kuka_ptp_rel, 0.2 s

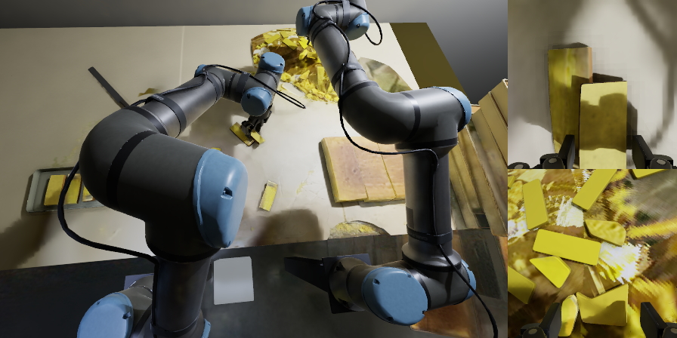R joints -83 -153 -32 -70 89 30, 948 -353 115, 29 -1 -96, -40 -91 -11, 71. L joints -113 -132 -77 -73 95 -62, 577 -43 21, -13 16 -98, 60 -77 -21, 53. Camera 130 20 765, 36 -7 -93, -8 -100 4

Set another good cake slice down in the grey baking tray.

R: GRIP(71.6)
L: PTP_REL {A1 0.06, A2 0.18, A3 0.07, A4 -0.22, A5 -0.01, A6 -0.03}
L: GRIP(49.1)
